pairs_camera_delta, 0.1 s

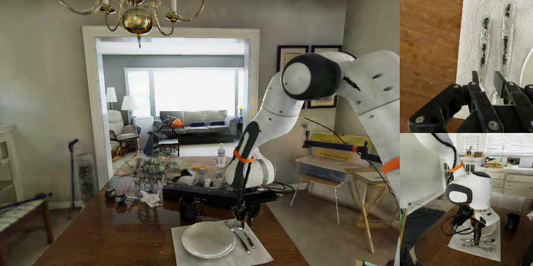R 198 392 906, 2 98 19, -95 8 -30, 29. Camera 611, -1 -98 -18

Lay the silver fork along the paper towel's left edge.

position x=+2 y=+0 z=-9 rotation rx=-0.6 ry=+0.9 rz=+0.7 grip=-1
